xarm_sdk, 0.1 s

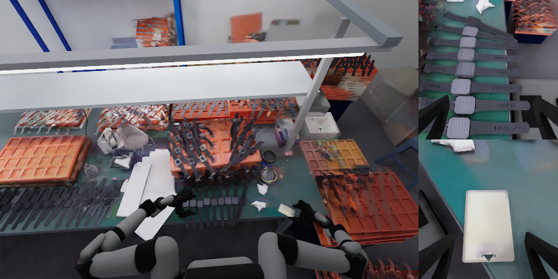R 334 -442 20, 45 62 -64, 82 -57 3, 73. L 362 98 137, 1 -82 -57, -100 -1 -1, 87. Camera -47 31 1179, 63 -3 -78, -6 -100 -1
right.set_servo_cartesian([333.5, -442.2, 19.6, 177.4, -50.1, 57.3])
right.set_gripper_position(688)
left.set_servo_cartesian([361.9, 97.6, 137.0, -179.1, -55.0, -90.2])
left.set_gripper_position(821)

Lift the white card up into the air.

right.set_servo_cartesian([334.2, -438.7, 17.6, 177.7, -49.5, 57.4])
right.set_gripper_position(691)
left.set_servo_cartesian([362.0, 97.4, 136.9, -179.2, -55.1, -90.1])
left.set_gripper_position(843)
